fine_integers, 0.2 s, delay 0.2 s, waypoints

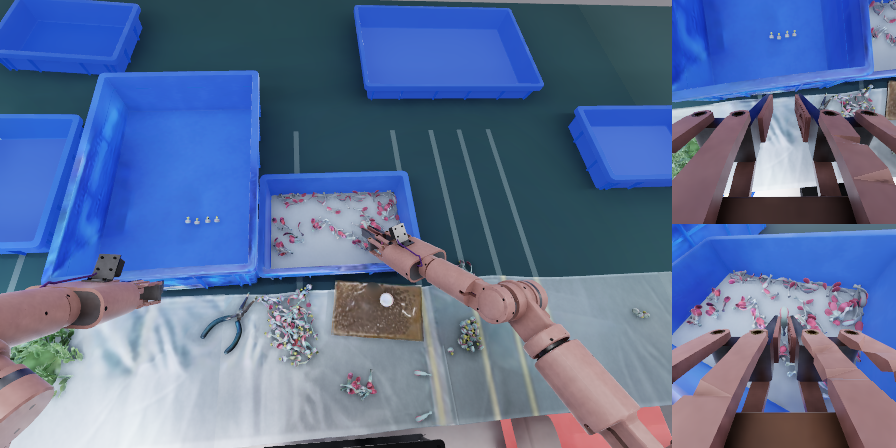R 700 -36 50, 65 40 -64, 39 -91 -16, 7. L 555 364 190, 37 -3 -93, -9 -100 0, 25. Camera 388 105 755, 43 -8 -90, -6 -100 6
70021,-3575,4969,-25606,-4365,-11236,744,55549,36358,18959,30672,-1391,5937,2484

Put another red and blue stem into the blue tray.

70001,-3563,5018,-25599,-4385,-11198,2044,55559,36368,18975,30649,-1326,6071,2618
